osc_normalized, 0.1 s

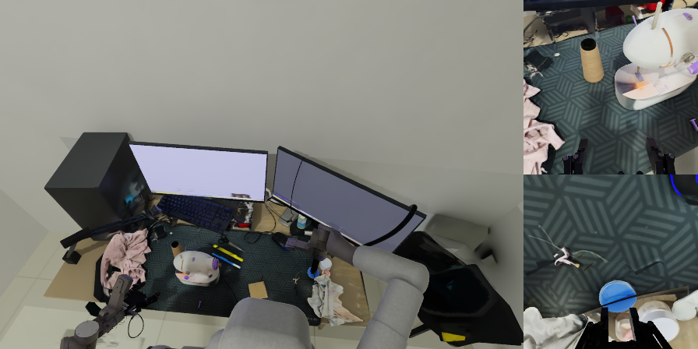R 434 -223 47, -3 -8 -100, 93 -37 0, 25. L 257 445 125, 75 -31 -59, -37 -93 1, 70. Camera -45 16 1168, 68 3 -73, 8 -100 3

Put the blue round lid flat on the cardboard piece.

[0.001, 0.002, -0.017, 0.000, 0.000, 0.000, -0.87, 0.000, 0.000, 0.000, 0.000, 0.000, 0.000, -1.00]
